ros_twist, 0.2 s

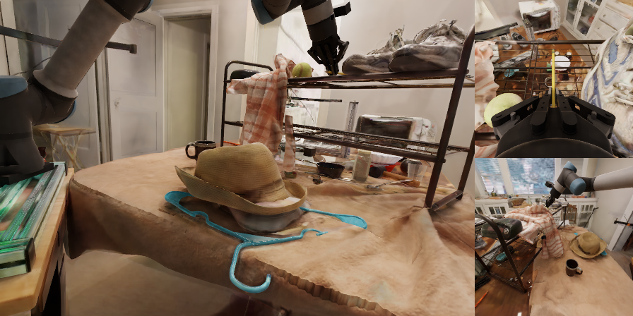R 852 236 351, 47 39 -79, 64 -77 0, 7. Camera 602 -591 237, -3 97 -22, 100 4 7

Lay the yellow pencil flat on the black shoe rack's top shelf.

twist: {linear: {x: 0.003, y: 0.000, z: -0.014}, angular: {x: 0.00, y: 0.00, z: 0.00}}
gripper: {position: 0.000}
